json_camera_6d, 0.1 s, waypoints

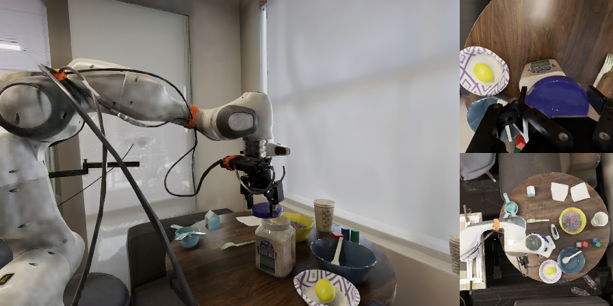R 94 177 664, 7 99 10, -63 -4 78, 87. Camera 409, -2 -100 -7
{"arm": {"position": [0.094, 0.177, 0.664], "rotation": [-0.774, 0.115, -0.623, -0.630, -0.038, 0.775], "gripper": 0.087}}

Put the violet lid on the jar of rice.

{"arm": {"position": [0.122, 0.193, 0.675], "rotation": [-0.789, 0.090, -0.607, -0.612, -0.037, 0.790], "gripper": 0.077}}
